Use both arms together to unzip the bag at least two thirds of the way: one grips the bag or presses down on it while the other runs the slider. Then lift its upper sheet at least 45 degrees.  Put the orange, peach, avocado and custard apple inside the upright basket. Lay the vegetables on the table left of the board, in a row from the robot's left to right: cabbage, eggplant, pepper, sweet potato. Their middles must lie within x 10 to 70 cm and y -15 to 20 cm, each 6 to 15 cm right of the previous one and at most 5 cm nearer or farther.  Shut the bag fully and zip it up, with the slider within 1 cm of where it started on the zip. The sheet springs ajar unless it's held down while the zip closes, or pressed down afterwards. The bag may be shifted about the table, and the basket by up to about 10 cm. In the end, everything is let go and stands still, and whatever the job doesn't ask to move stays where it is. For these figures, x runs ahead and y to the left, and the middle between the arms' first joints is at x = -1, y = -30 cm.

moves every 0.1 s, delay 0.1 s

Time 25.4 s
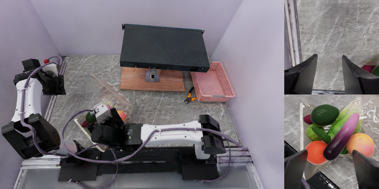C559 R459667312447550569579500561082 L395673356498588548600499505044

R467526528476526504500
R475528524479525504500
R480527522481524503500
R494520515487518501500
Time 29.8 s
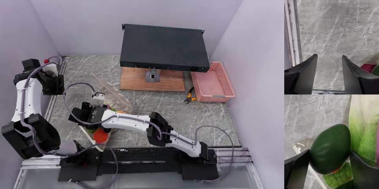C559 R439690332478568569595531500068 L395673356498588548600499505044

R511445483
R510460485
R510481485500498498490
R509489486500498497490
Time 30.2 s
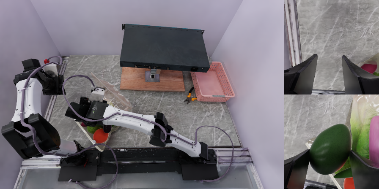C559 R440678332477568570594534499068 L395673356498588548600499505044

R506487487
R505486487
R504486488
R503485493
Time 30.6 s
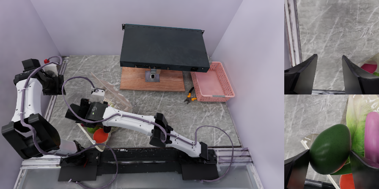C559 R441679330478569569595530500068 L395673356498588548600499505044

R503484498
R502484502
R501489503
R500496503
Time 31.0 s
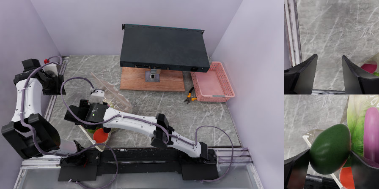C559 R442676327477569569595531501068 L395673356498588548600499505044

R499501503
R499502502
R499502501
R498502501
R498502500
R498502500
R498502500
R498502500
R499502500
R498501500
R508490490499494497490 L515499491498497500500
R518479479498489495490 L530497482495494500500
R532466465497483491490 L554495466492492501500
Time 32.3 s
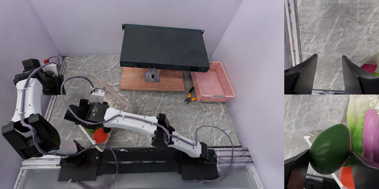C559 R443675327477569569595530502068 L396673356498588548600499506044

R542451452496478491490 L571494450490490500500
R550445442494475491490 L577496437491490500505
R560454437493473488490 L575498432491489499505
R574470442491475485490 L567502433494490499506
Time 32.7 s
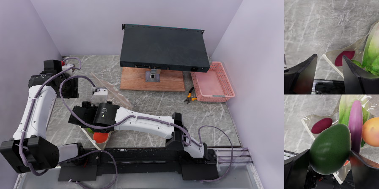C559 R454660316470571564595525517068 L419668346498589545600500505047

R584484448490477482490 L560505437497491498500
R591497466488483482490 L550507442500492497500
R593501481487489483490 L543507447503494495500
R593507499486496485490 L537509455506495494500
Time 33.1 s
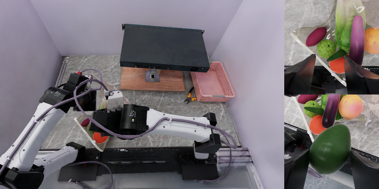C559 R477651303467578553593517533068 L442666329504588547600496500051

R592511513485502486490 L534512460507495493500
R591516526485509487490 L528520470508492494500
R589517529484512488490 L523526479509489495500
R588518531483516491490 L510523493507486498500
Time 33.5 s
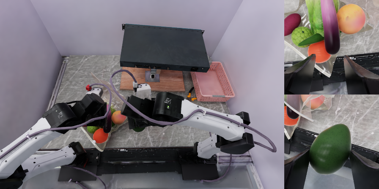C559 R504650310477585548596512524068 L457668315515584552599487492051

R588517532482519493490 L502514504507486498500
R586515531483521496490 L496505511506488499500
R582513528484521499490 L495504510505491500500
R576512525486519501490 L494506507503494502500
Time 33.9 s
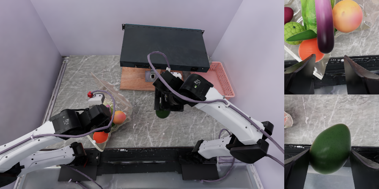C559 R532651325493590543599510494068 L459671313514582556599484499051

R572511524488518503490 L494506506503496502500
R569508525492517504490 L495506504502497502500
R567507527495516504490 L496504503
R565505530498513504490 L498501502
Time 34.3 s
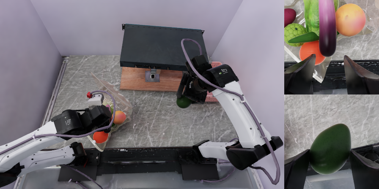C559 R559651337504592539593511464068 L458673314510581558599486502051

R562503535502511503490
R561503543505507501490
R559501550507505499490
R559501557510502497490
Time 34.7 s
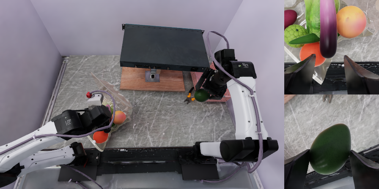C559 R582652346513592538583511445068 L458673314510580559599485503051

R559501561511500495490
R556504567512496493490
R554506572512494491490
R549511579513491490490
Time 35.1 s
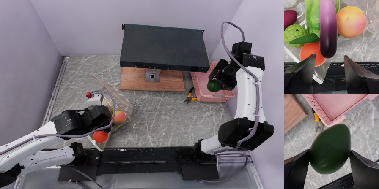C559 R601653361522587543580509441068 L458673314510580559599485503051

R545514583513490489490
R539520589514488488490
R534522594515486487490
R530529596516483487490
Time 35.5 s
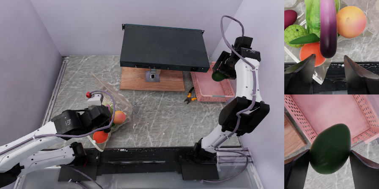C559 R613658380527582550584506446068 L458673314510580559599485503051

R526533597517480487490
R521530585516480489490
R516524573516480491490
R509509551513484494490
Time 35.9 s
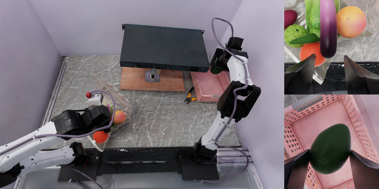C559 R622673406528574561591499459068 L458673314510580559599485503051

R505496533512489496490
R503490521509492498490
R502490515508494499490
R501493511506495500490
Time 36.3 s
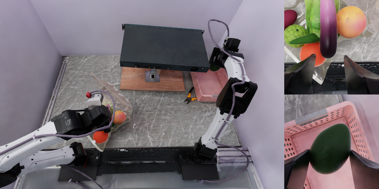C559 R623676414527568568594497465068 L458673314510580559599485503051

R501495510505495501490
R500496508504496501490
R500498505502497501490
R499501504
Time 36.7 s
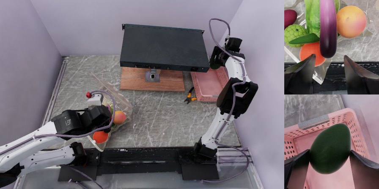C559 R624674416525565572595499468068 L458673314510580558599485503051

R499503502
R499505500
R500506499
R500504498
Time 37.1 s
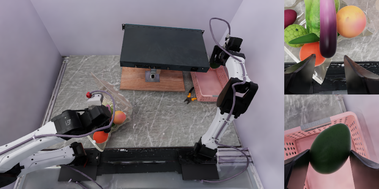C559 R624673417523564573595499470068 L458673314510581558599485503051

R500503498
R500502498
R500502498
R500502498
R500502498
R500502498
R499502499
R499502499
R499502499
R499501499
hold
R499516499 L500510504500499502500
R500531499 L500521508500499503500
R500548499 L502531512500498504500
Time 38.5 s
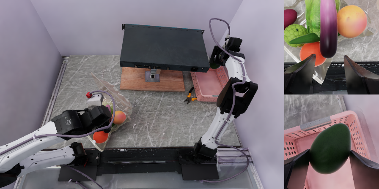C559 R624675417523565572595499470068 L458674314509581558599487504051

R500556500 L505533517501498503500
R502553504 L510528518502498501500
R503549507504500499490 L511525519503499499500
R503537508505500498490 L512519518504500497500
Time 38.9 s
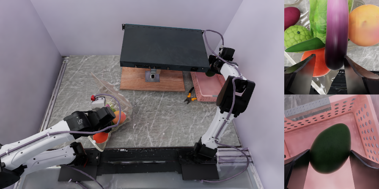C559 R623693414522569569595500470068 L456686317501583555600494507051

R504527509506501498490 L508518515504500498500
R503512508506500498490 L507510511503501498500
R502507505504500499490 L506504508503501499500
R501507502502500499517 L507498507503501498500
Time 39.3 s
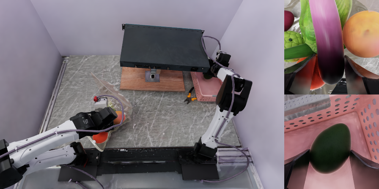C559 R623700416523566572595500470068 L457692319501583556599493508051

R500507500501500500517 L507497506503501498500
R500507499500500500516 L505497505
R500508498 L505498505
R500507498 L504498504
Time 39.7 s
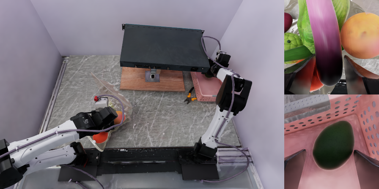C559 R623700417523565573595500470083 L458692320502582557599492507051

R500505499 L503499503
L501499502
L500499501500500500460
L499499500500500500460
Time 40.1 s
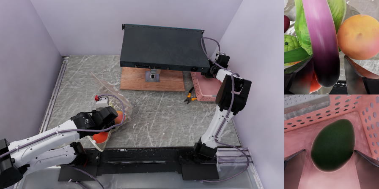C559 R623702416523565572595500470083 L459691321503582558599491507046

L499499500500500500460
L499499500500499500465
L499499500500499500465
L499499500500499500465
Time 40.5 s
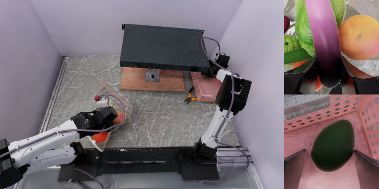C559 R623702416523565572595500470083 L459691321503582558599491506036

R500484498
R499469497
R499450495
R499430496
R500416498504500499500 L499489497
R500413498505500498500 L498479493
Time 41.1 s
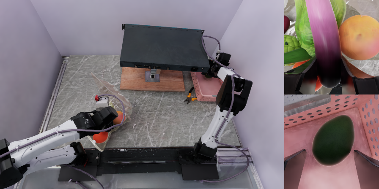C559 R623698415522569569595500470083 L459691321503582558599492506036

R499435496504500499500 L498465490
R498460493 L499454489
R498479492 L498451489
R498484494 L495454489
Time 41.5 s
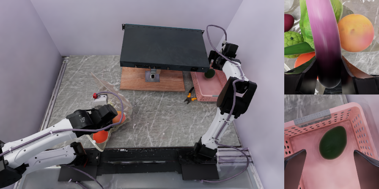C559 R623683416523566572595500470083 L460682319504581558599490507036

R499481496 L492471490
R500480498 L492486491498500503490
R501480499503501499500 L493498493498500503490
R501479501504501499500 L496500495
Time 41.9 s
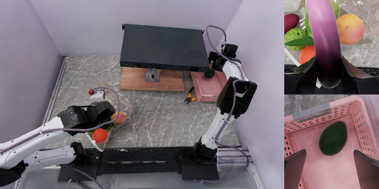C559 R623684414522568570595500470083 L459672318504581559599490507036

R501482502504500499500 L499498497
R501489502 L500498498
R500498501 L501497498
R500505500 L502497499
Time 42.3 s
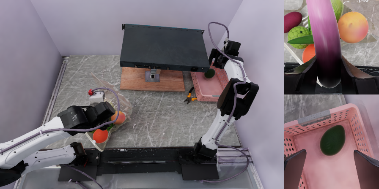C559 R623677414523564573595499470083 L458673317502582557599492507036

R500507500 L502497500
R500507500 L501498501
R499506500
R500506500
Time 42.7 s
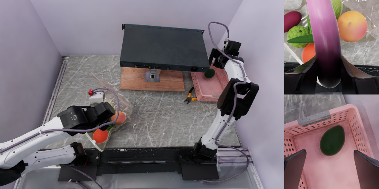C559 R623677414523564573595499470083 L458672317503582558599492507036

R500506500
R499506500
R500506500
R500506500
R493508483493504503500 L495492507497494496490
R487509466488508505500 L489485513495488492490
R479512441481514510500 L479483524491481490490
R473509421478519513500 L472488528487479491490
R469500408478523515500 L466499532483482494490
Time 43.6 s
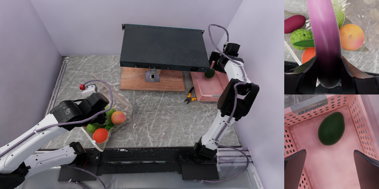C559 R621681406524573564593501463083 L453667323499582557595484525036

R466496403478525516500 L465507535482486496490
R461497402479526517500 L462515541482492497490
R457501402478526517500 L460518547483496496490
R450503405479524516500 L462520555486503496490
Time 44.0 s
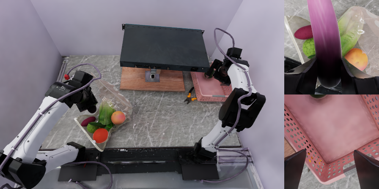C559 R613678381524586545582507444083 L438668335487590541585488552036

R446500409480522514500 L465520563490509495490
R442496416482518511500 L470520572496518496490
R441493421483514509500 L473521578500524497490
R438491427485507507500 L475522586504531499490
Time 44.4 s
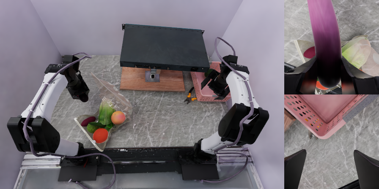C559 R598676358517594529570508429083 L424675354488595528584495554036

R437491430486502505500 L476524591507536501490
R434489434488492502500 L475528594509540503490
R434487437490485499500 L474533593510542504490
R436485441492476496500 L475542584508542503490
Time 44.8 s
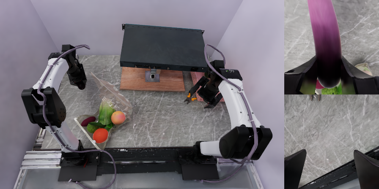C559 R577671343510597524574509433083 L415683380493595531595497530036

R439484445494470494500 L476550576507542501490
R444483451497465492500 L485555551505532500490
R446479458501462491500 L494557530505523498490
R446476462505459491500 L502545514504515497490
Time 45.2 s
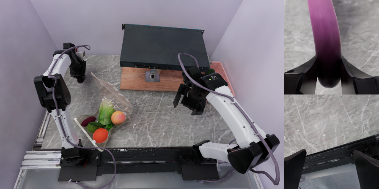C559 R554665328503597525593506465083 L407699400499594534600501500035

R446476463507456491500 L505536510505511496490
R447481464508457490500 L505525510505508496490
R449485467509458489500 L505519506503506496490
R450489468510459488505 L505514503502505496519
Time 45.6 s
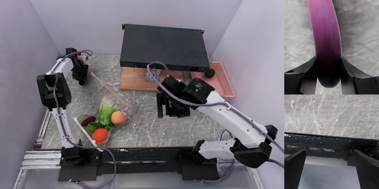C559 R533658316491594532599505512083 L406707402501593537600501492035

R449490468512460488505 L505512502501504496519
R445494467513460488500 L505512501501504496518
R442498466514461488500 L505512500500504496500
R439505471515463488500 L505497497500504496500
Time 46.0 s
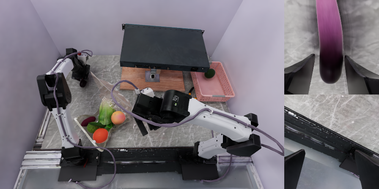C559 R513655303482592534585497553087 L407707403502592538600501491053

R435511475515465488500 L503478496499503497500
R434520493515471488500 L501462495
R432526508514476488500 L499449495
R443532531511484489500 L499454497
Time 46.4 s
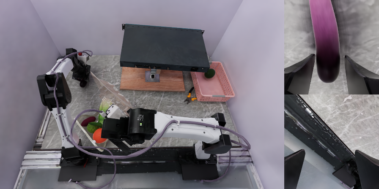C559 R491659294479591536561484578087 L408706403506593537599498488053

R453533547509490490500 L499465494
R470531562507496491500 L500475492
R480526570505500492500 L500477493
R486522563504500494500 L499477496
